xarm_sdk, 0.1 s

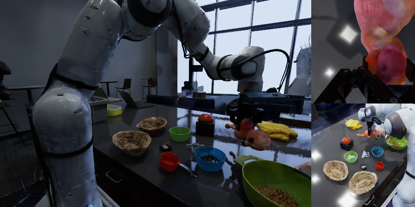R 592 -310 108, 0 0 -100, -63 78 0, 57. Camera -133 -422 370, 74 64 -21, 65 -76 -2
arm.set_servo_cartesian([591.5, -309.9, 107.8, 179.8, -0.1, -140.8])
arm.set_gripper_position(555)

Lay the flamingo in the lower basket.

arm.set_servo_cartesian([586.0, -307.2, 109.5, 179.8, -0.2, -140.7])
arm.set_gripper_position(169)
